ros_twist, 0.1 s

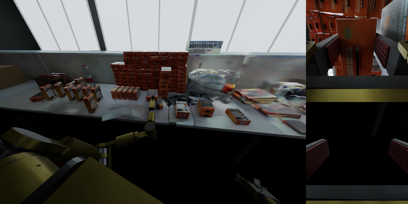R 560 -431 -223, 74 -2 -67, -2 -100 0, 83. L 729 338 134, 93 36 -2, 0 -5 -100, 46. Base. Head 25 33. Camera 50 25 587, 76 36 -55, 42 -91 -1

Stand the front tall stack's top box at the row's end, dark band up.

right_twist: {linear: {x: 0.000, y: 0.000, z: 0.000}, angular: {x: 0.00, y: 0.00, z: 0.00}}
right_gripper: {position: 0.083}
left_twist: {linear: {x: 0.119, y: 0.100, z: -0.004}, angular: {x: -0.42, y: 0.04, z: 0.01}}
left_gripper: {position: 0.040}
cmd_vel: {linear: {x: 0.000, y: 0.000}, angular: {z: 0.00}}
head: {pan: 0.00, tilt: 0.00}
